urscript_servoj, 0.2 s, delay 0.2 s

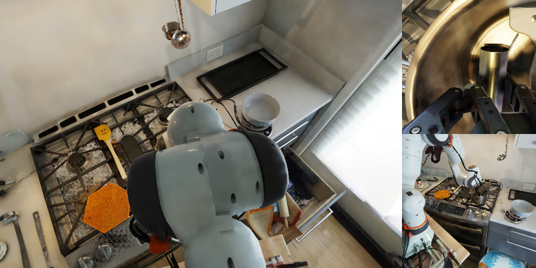R joints 2 23 -5 -133 -4 176 -76, 604 -32 69, 33 -7 -94, -92 20 -34, 30. Camera 99 36 903, 53 -12 -84, -22 -97 0
servoj([0.0384, 0.4036, -0.0843, -2.3133, -0.0766, 3.0704, -1.3223])
rq_move(169)

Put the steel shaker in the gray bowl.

servoj([0.0449, 0.1570, -0.0899, -2.3683, -0.0862, 2.8766, -1.3289])
rq_move(255)
